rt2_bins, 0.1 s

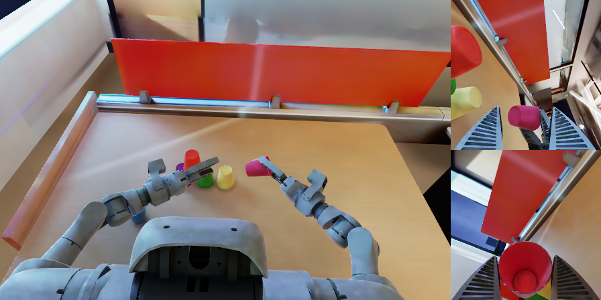R 561 -173 177, 79 59 -15, 15 -43 -89, 85. L 529 23 204, 58 -81 -8, -21 -24 95, 78. Camera -84 -17 959, 68 0 -74, 3 -100 3

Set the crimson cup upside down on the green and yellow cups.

0 129 137 132 147 128 127 87 128 122 125 117 131 130 87
